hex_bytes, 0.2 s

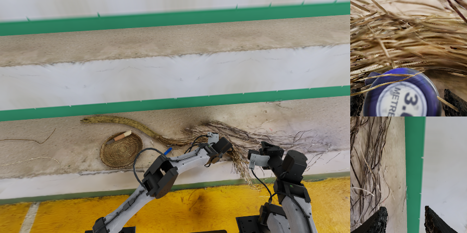R 376 666 413, -3 34 94, -1 -94 34, 39. L 167 831 514, 7 71 70, 99 3 -13, 77. Camera 846, -2 74 67, 100 3 0

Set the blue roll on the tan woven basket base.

8008008008008008009288077FC7F67FB8077FB325
